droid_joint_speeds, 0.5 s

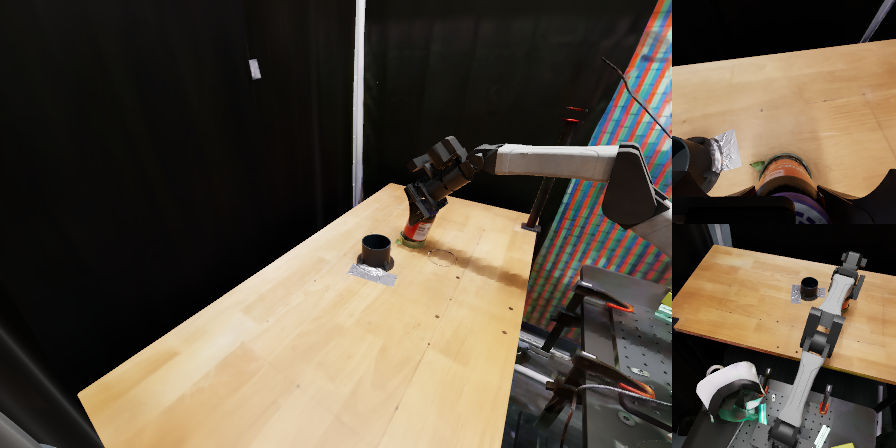R joints -4 149 141 -39 0 0, 629 -49 85, 68 -5 -73, -8 -100 0, 66. Camera 358 652 474, 56 -66 -49, -77 -64 -1

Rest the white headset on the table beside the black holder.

[0.00, -0.02, -0.05, 0.02, 0.00, 0.01, 0.00]
